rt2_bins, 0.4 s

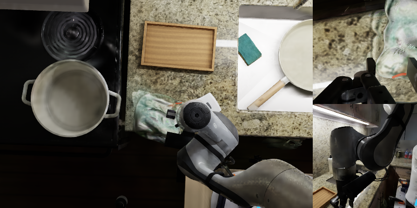R 312 345 86, 0 -1 -100, 16 99 -1, 41. Camera 265 449 1400, 7 0 -100, 4 -100 0

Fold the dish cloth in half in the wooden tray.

0 128 127 100 128 128 128 138
